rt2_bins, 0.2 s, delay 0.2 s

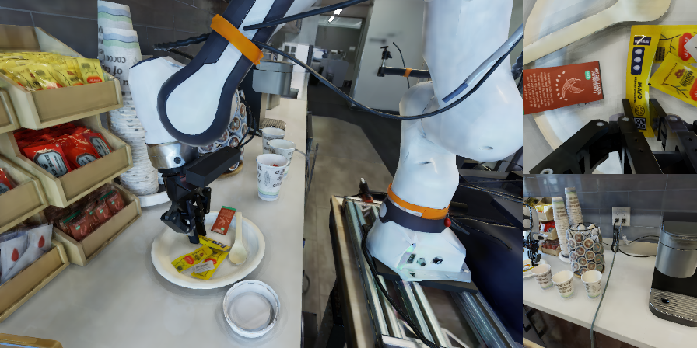R 453 116 16, -23 6 -97, 23 97 0, 22. Camera 282 516 393, 10 -88 -46, -98 -16 9

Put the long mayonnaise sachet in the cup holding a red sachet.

0 129 128 151 128 128 128 255
